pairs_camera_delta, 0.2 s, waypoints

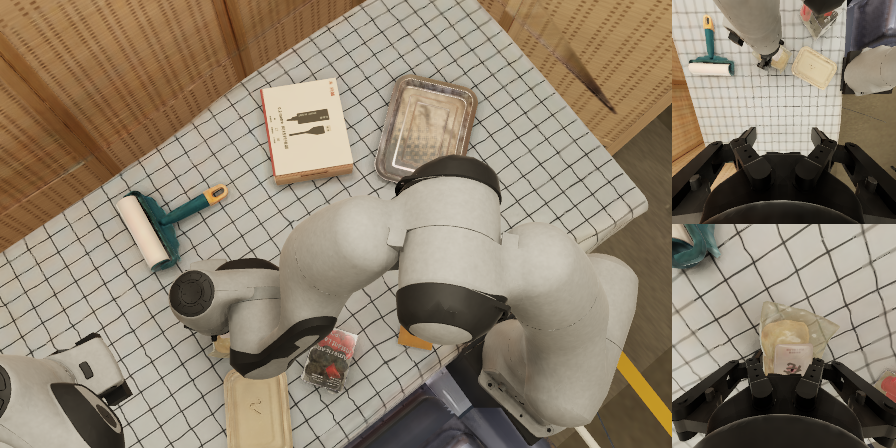R -211 193 1252, 0 28 96, 99 -12 3, 60. L -345 254 928, 0 27 96, 55 81 -23, 85. Camera 1275, 0 -28 -96

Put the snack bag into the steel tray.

R: position x=+6 y=-28 z=-53 rotation rx=+0.2 ry=-0.2 rz=-0.5 grip=-1 | L: position x=+0 y=+0 z=+0 rotation rx=+0.0 ry=+0.0 rz=-0.1
